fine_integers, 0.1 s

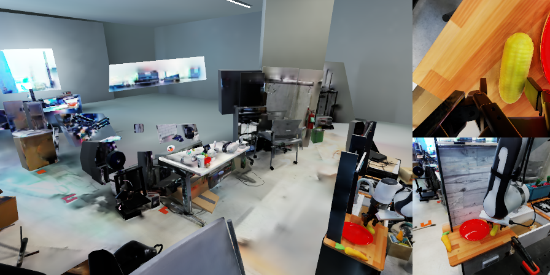R 566 56 32, 9 -14 -99, 72 69 -3, 49. Camera 553 1550 992, 65 -69 -33, -73 -69 0
56622,5555,3200,11799,27610,-1376,4855

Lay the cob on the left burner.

57756,5711,1715,11884,27402,-1061,3476
